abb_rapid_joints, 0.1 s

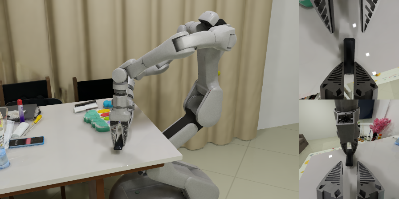R joints -66 -37 -37 -107 29 -32 31, 527 88 84, 35 81 -46, 91 -41 -4, 57. L joints -14 29 126 -84 -13 27 -61, 579 205 44, 10 19 -98, -90 43 -1, 39. Camera 969 1680 827, -33 -88 -34, -94 35 0
T_ROB_R: MoveAbsJ [-66.4,-37.5,-37.4,-106.6,28.7,-31.7,30.6], vmax, fine, tool0;
T_ROB_R: g_MoveTo 57.2;
T_ROB_L: MoveAbsJ [-14.2,29.1,125.7,-84.3,-13.4,26.9,-61.4], vmax, fine, tool0;
T_ROB_L: g_MoveTo 39.1;

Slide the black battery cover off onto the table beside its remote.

T_ROB_R: MoveAbsJ [-66.3,-36.7,-38.2,-107.7,28.0,-33.5,28.9], vmax, fine, tool0;
T_ROB_R: g_MoveTo 56.9;
T_ROB_L: MoveAbsJ [-14.2,27.3,127.5,-83.3,-14.8,27.2,-60.3], vmax, fine, tool0;
T_ROB_L: g_MoveTo 32.2;
